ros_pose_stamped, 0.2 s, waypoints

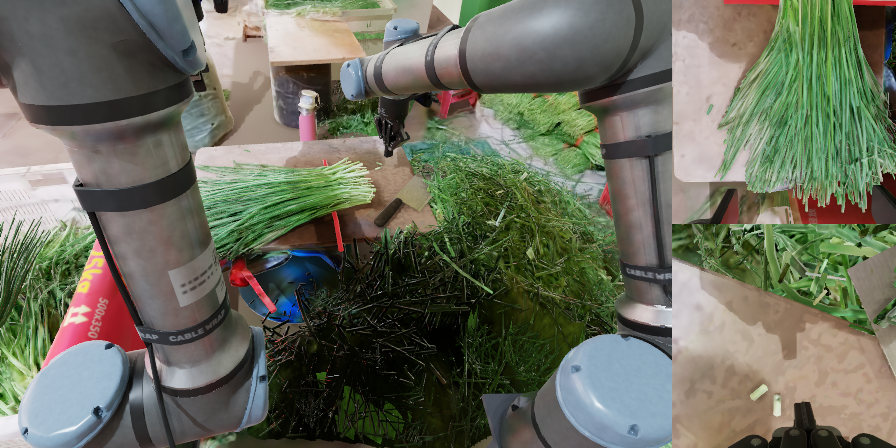R 704 -134 61, 0 0 -100, -89 -46 1, 2. L 590 279 308, 1 -8 -100, -99 -15 0, 88. Camera -188 23 658, 72 -1 -69, -1 -100 0
right_pose: {position: {x: 0.7042, y: -0.1340, z: 0.0608}, orientation: {x: 0.854, y: -0.520, z: -0.001, w: 0.003}}
right_gripper: {position: 0.0016}
left_pose: {position: {x: 0.5901, y: 0.2786, z: 0.3078}, orientation: {x: 0.756, y: -0.653, z: 0.030, w: 0.026}}
left_gripper: {position: 0.0876}

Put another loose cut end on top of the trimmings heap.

right_pose: {position: {x: 0.7098, y: -0.1190, z: 0.0477}, orientation: {x: 0.854, y: -0.520, z: -0.001, w: 0.003}}
right_gripper: {position: 0.0166}
left_pose: {position: {x: 0.5900, y: 0.2786, z: 0.3076}, orientation: {x: 0.756, y: -0.653, z: 0.030, w: 0.026}}
left_gripper: {position: 0.0874}
